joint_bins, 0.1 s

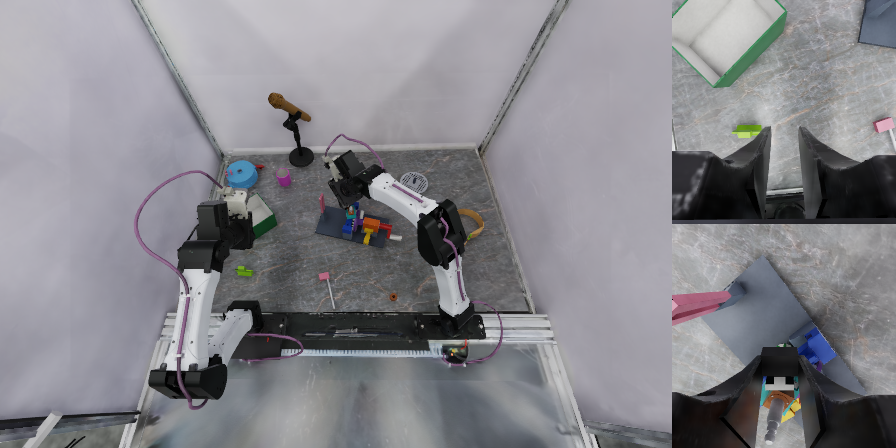R joints 38 120 105 -40 0 3, 400 19 130, 43 36 -83, 60 -80 -3, 30. L joints 0 46 58 -56 4 4, 216 294 236, 71 -7 -70, -10 -99 -1, 22. Camera -173 0 971, 50 5 -87, 1 -100 -5

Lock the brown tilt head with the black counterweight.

129 128 127 129 130 132 0 128 128 128 128 128 128 67
